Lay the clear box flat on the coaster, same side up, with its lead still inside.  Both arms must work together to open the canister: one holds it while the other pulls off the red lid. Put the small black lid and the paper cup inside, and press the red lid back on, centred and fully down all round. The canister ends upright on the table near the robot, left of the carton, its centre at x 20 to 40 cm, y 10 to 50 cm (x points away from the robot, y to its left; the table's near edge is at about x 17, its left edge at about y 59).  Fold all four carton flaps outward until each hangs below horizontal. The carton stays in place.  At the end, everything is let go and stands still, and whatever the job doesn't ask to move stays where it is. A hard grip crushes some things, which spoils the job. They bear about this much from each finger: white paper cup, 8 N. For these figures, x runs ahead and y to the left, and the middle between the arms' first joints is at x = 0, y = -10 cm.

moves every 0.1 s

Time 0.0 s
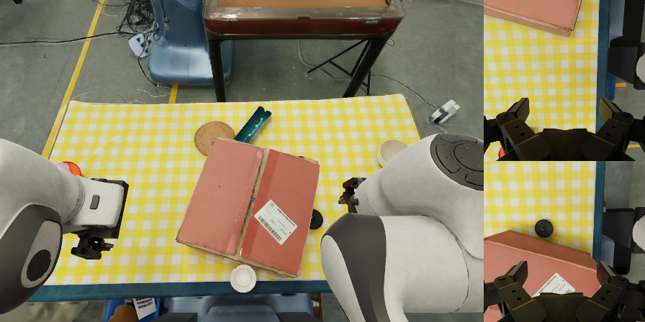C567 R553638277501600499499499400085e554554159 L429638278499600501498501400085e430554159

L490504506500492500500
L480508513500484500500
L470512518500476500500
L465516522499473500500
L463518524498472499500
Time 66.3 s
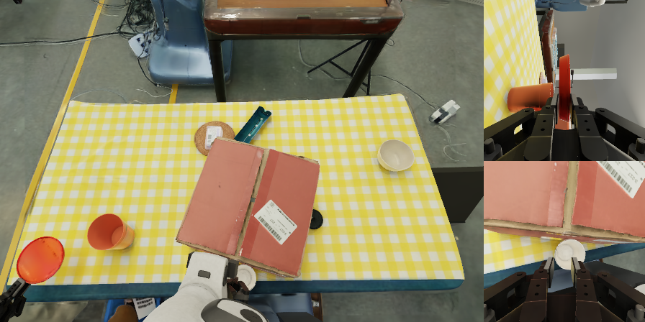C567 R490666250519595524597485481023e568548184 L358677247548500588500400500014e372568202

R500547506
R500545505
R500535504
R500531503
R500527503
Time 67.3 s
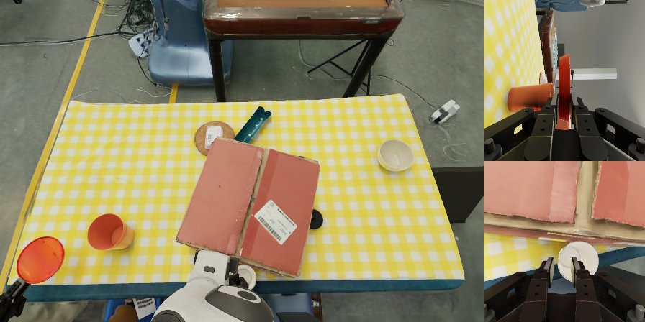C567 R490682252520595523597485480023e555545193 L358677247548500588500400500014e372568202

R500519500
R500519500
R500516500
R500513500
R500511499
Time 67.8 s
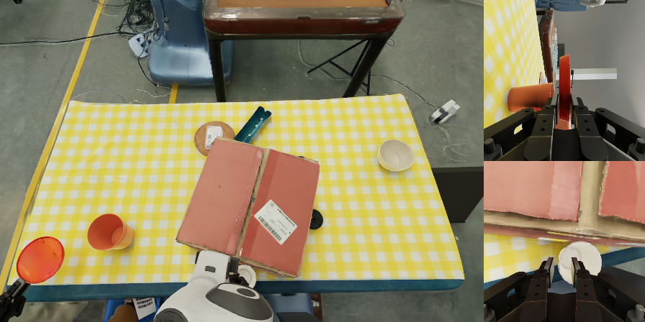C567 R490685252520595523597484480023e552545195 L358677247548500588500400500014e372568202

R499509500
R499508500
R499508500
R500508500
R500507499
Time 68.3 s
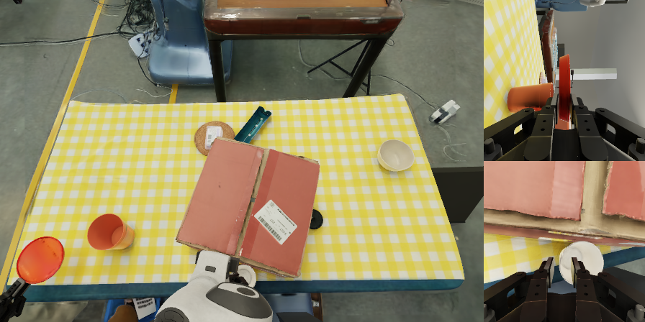C567 R490687252520595523597485480023e550545196 L358677247548500588500400500014e372568202

R500504499
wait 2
R499497501
R499497501
R499497501
R499497501
R500498501
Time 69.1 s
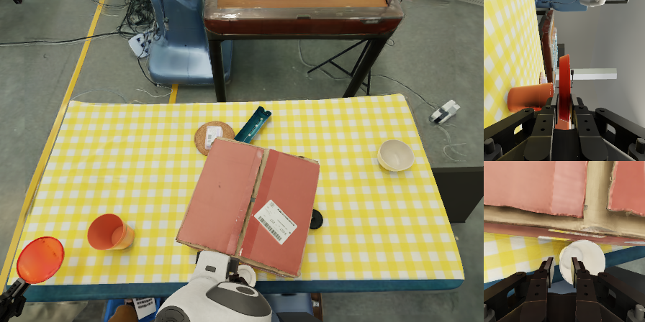C567 R490688252520595522597484480023e549546197 L358677247548500588500400500014e372568202

R500498501
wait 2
R503504499
R505510499
R504515498
R504520497
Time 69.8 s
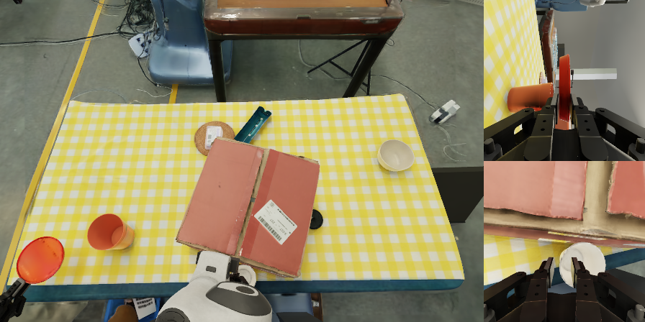C567 R490689253520595524597485480023e548546197 L358677247548500588500400500014e372568202

R503524497
R502525497
R501521497
R500519497
R499516497
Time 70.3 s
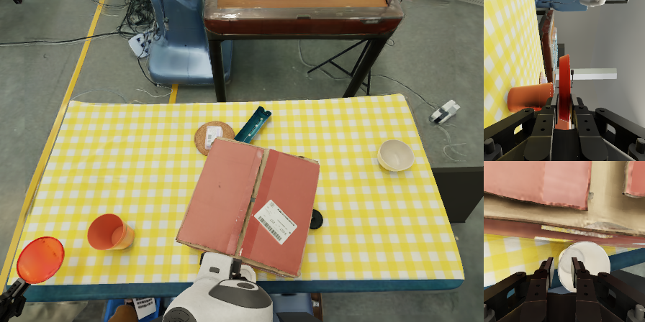C567 R491694252520595524597485480023e544546201 L358677247548500588500400500014e372568202

R498516498
R498514499
R498511499
R497509500
R497507500499501500485
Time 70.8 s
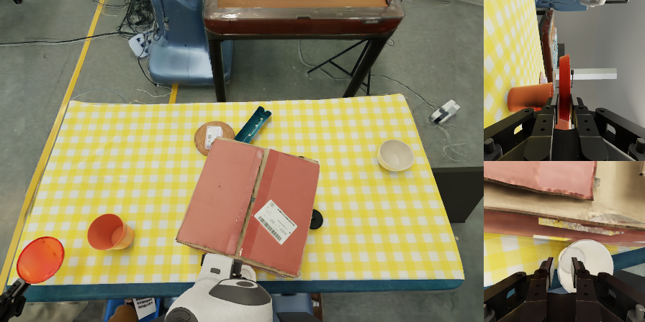C567 R492696252520595524597485480023e542547203 L358677247548500588500400500014e372568202

R497506500499501500485
R497506500499501500486
R498506500
R499505500
R500504500
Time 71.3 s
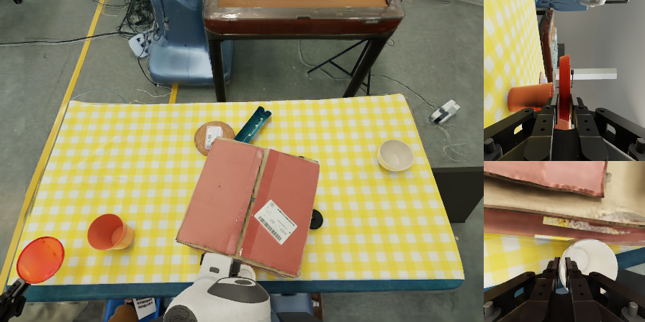C567 R491697252520595523597484479008e541547204 L358677247548500588500400500014e372568202

hold
hold
R499498500
R500497500
R501498498498500493500
R502498497496500485500
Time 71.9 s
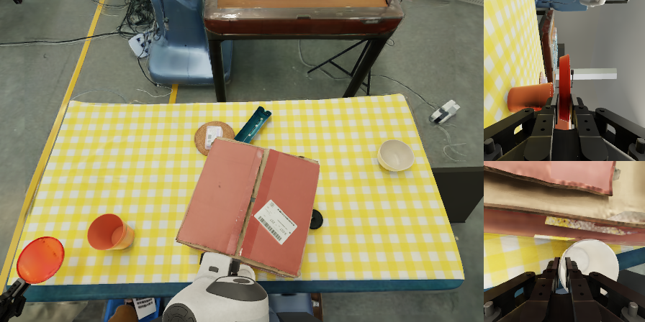C567 R491698252523595523596482479008e539547206 L358677247548500588500400500014e372568202

R501499496493500478500
R498500493490500475500
R496502493490500481500
R496504493491500488500
R499505493493500494500
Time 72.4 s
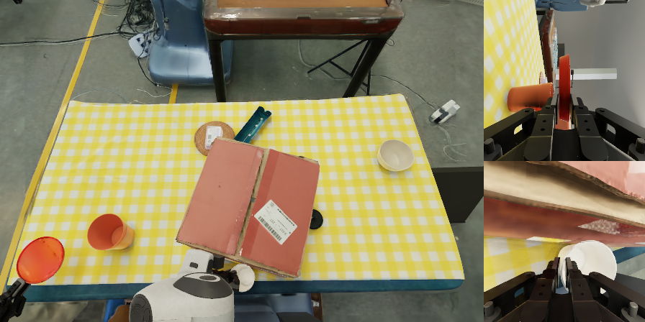C567 R491698253543588519590461479008e532550210 L358677247548500588500400500014e372568202

R502502492494500496500
R503499491495500497500
R503497492495500498500
R501497492496500499500
R500497495497500499500
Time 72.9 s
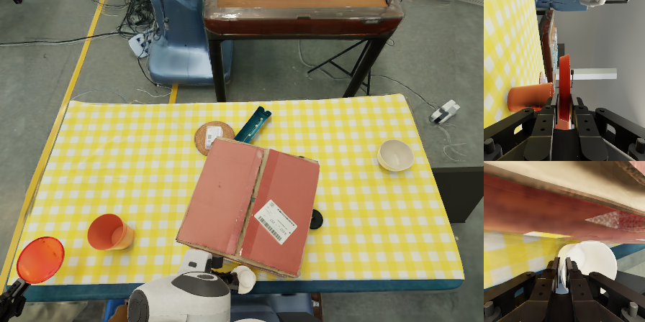C567 R491699251545588516589458481008e530550211 L358677247548500588500400500014e372568202

R501497497
R501498500
R501499501
R501499501
hold
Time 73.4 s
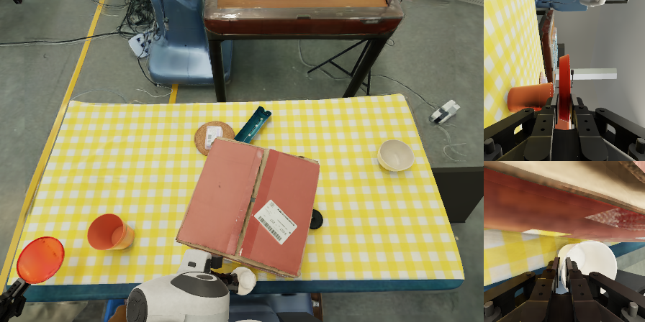C567 R491698251546588515588457481008e530550211 L358677247548500588500400500014e372568202

hold
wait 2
R500492498
R501485496
R501478494
R502474493
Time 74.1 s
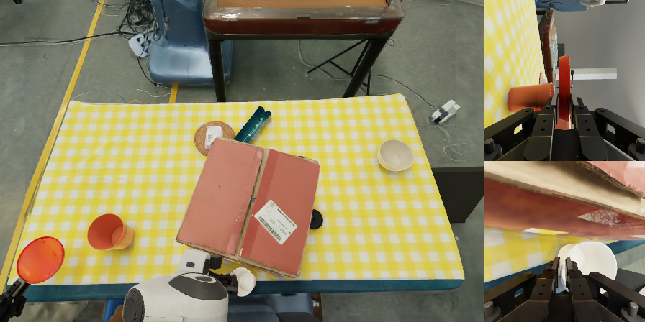C567 R491695250546588514588457481008e533549208 L358677247548500588500400500014e372568202

R503465494
R504458494
R505449495
R504442496
R504439497
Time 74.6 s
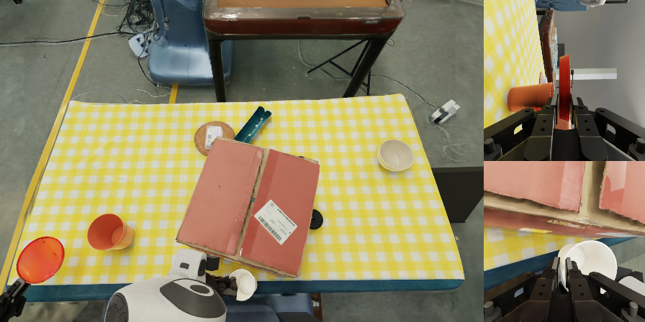C567 R491678248546588513588457481008e544546199 L358677247548500588500400500014e372568202

R503437498
R502438498
R501440499
R501441499
R501442500
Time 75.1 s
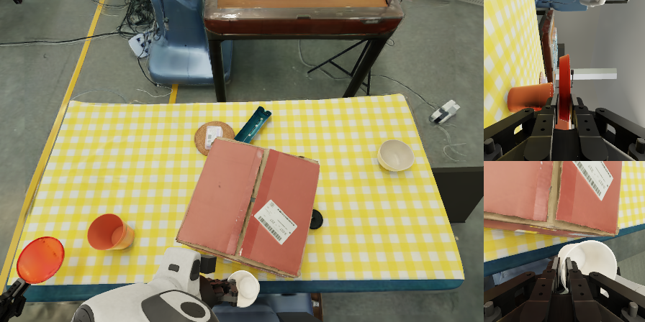C567 R491654247545588514589457482008e558546188 L358677247548500588500400500014e372568202

R501442500
R501441501
R500459502
R500478503
R500494503
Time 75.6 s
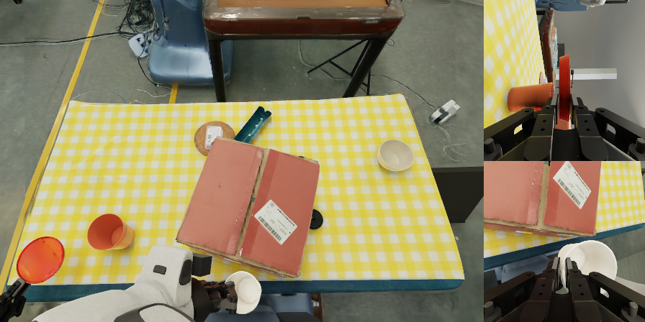C567 R491637247544589515589459483008e565547183 L358677247548500588500400500014e372568202

R501503503
R501504503
R501504503
R501504503
R501504503
R501503503
R500502503
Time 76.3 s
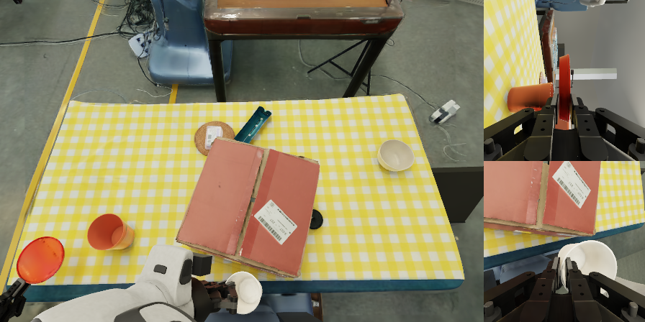C567 R492637247545588514589458483008e564547184 L358677247548500588500400500014e372568202

R500501503
R500499503
R499498503
R499498502
R499498502
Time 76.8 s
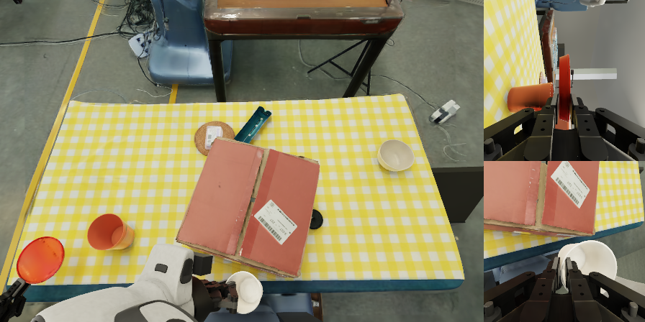C567 R492638247546588514588457481008e564547184 L358677247548500588500400500014e372568202

R499498502
R499498503
R499498503
R500499503
hold
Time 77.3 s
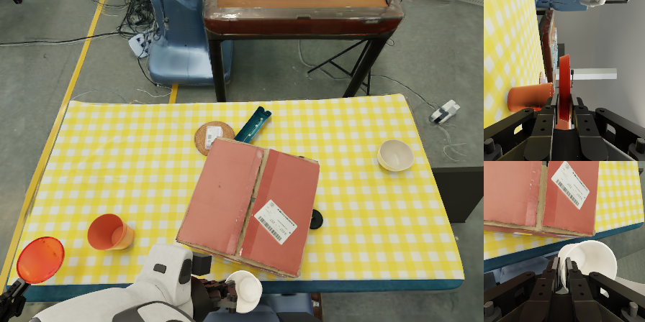C567 R492637247545588515588457481008e564547184 L358677247548500588500400500014e372568202

hold
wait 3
R497500501500501501500e499500501
R489499503500503502500e494498506
R476496506501507504500e485497513
R460495511501512506500e473495523
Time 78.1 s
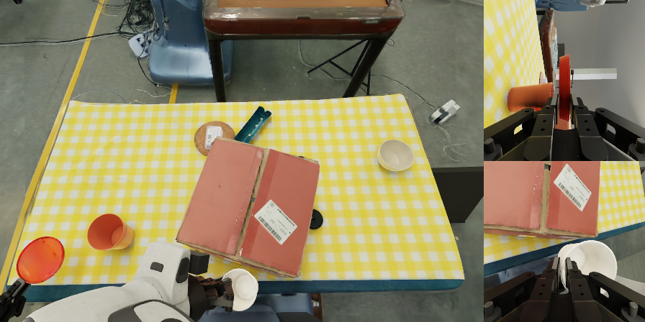C567 R489636249543589516589461477008e562547185 L358677247548500588500400500014e372568202

R444495516501518508500e460495534
R430497520500523510500e448496544
R418501524498527511500e438499552
R409506527497531512500e430505557
R403511530496534512500e424512560
